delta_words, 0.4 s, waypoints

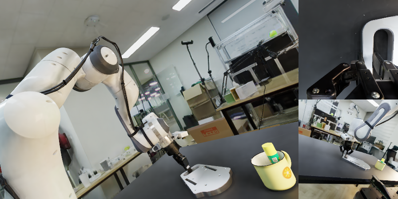R 48 353 922, 20 98 3, 25 -2 -97, 19. Camera 378, 3 -6 100, 90 44 0

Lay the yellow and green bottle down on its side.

R right 27 up 54 near 41 tipaway 2 cw 5 tipleft 3 open 20
